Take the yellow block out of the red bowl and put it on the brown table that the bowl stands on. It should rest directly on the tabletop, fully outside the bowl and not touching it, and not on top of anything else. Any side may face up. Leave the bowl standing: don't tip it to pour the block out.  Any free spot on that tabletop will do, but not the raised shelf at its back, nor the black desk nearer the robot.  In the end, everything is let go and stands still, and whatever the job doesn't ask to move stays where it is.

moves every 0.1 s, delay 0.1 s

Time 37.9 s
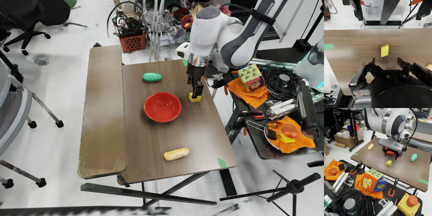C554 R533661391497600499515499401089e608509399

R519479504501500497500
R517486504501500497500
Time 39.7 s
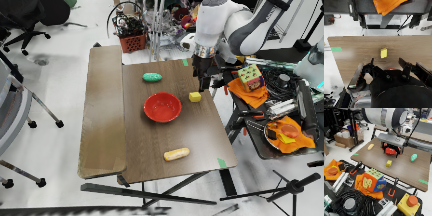C554 R538655393501600500516500401089e615504399

R496501499
R496501499
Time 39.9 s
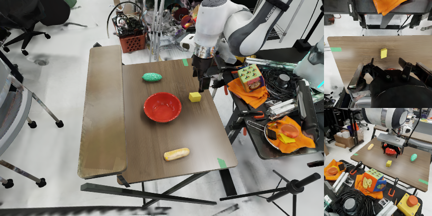C554 R538656393501600500516500401089e614504399

R498500500
hold
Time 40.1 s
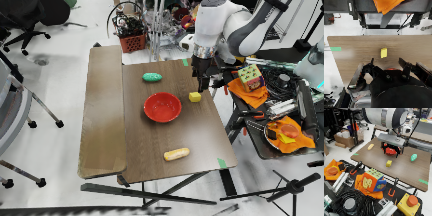C554 R537656392501600500516500401089e614505399

hold
hold
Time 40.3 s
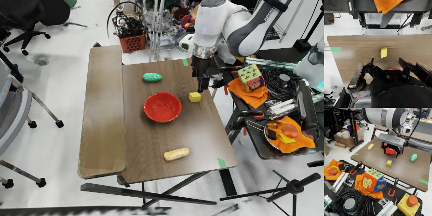C554 R537656392501600500516500401089e614505399

hold
hold
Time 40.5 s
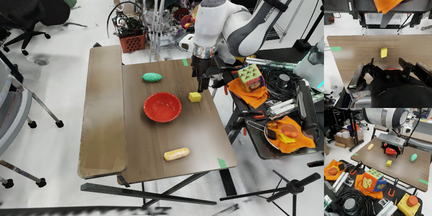C554 R537656392501600500516500401089e614505399

hold
hold
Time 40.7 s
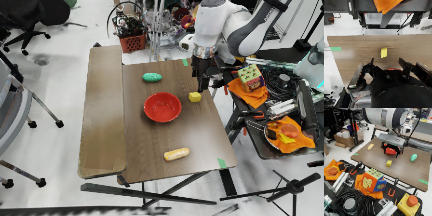C554 R537656392501600500515500401089e614505399

hold
hold
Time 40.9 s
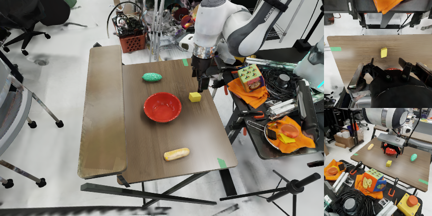C554 R537656392501600500515500401089e614505399

hold
hold
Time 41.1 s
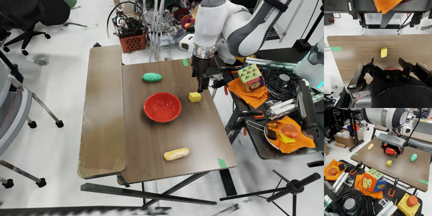C554 R537656392501600500515500401089e614505399

hold
hold
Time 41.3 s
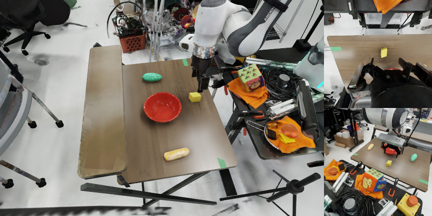C554 R537656392500600500515500401089e614505399

done
